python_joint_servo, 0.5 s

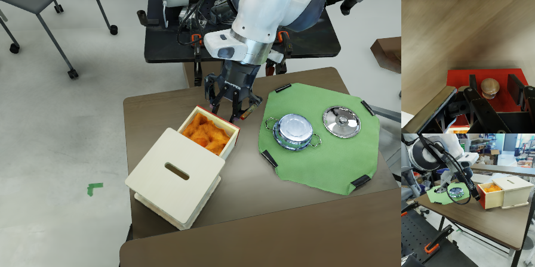R joints 27 36 -25 -135 19 188 23, 579 -57 57, 35 -22 -91, 54 84 1, 45. Camera 924 -115 642, -46 1 -89, 0 100 1
arm.servo_j([0.467, 0.631, -0.429, -2.348, 0.325, 3.281, 0.404])
arm.gripper.move(0.045)

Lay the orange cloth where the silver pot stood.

arm.servo_j([0.690, 0.444, -0.655, -2.429, 0.319, 3.091, 0.384])
arm.gripper.move(0.044)
